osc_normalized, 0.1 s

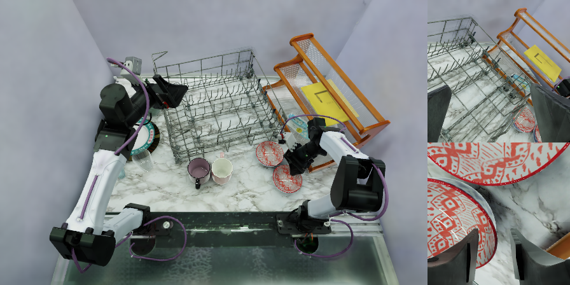R 212 -296 51, 4 36 -93, 77 -61 -20, 37. L 331 159 412, 84 -55 2, -49 -72 49, 90. Camera -166 47 948, 49 -1 -87, -1 -100 1

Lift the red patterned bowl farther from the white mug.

[0.000, 0.001, -0.003, 0.000, 0.000, 0.000, 0.19, 0.000, 0.000, 0.000, 0.000, 0.000, 0.000, -1.00]
